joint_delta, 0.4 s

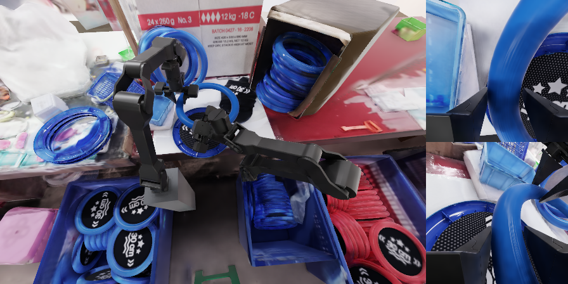R joints 47 46 14 6 3 -33, 206 16 117, 65 62 -45, 75 -43 50, 32. L joints -17 114 100 -78 -1 -6, 354 83 119, -2 2 -100, -20 -98 -2, 35. Camera -151 -10 624, 47 -7 -88, -12 -99 1

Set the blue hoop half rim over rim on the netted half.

R500500501499500499537 L500500500500500500465
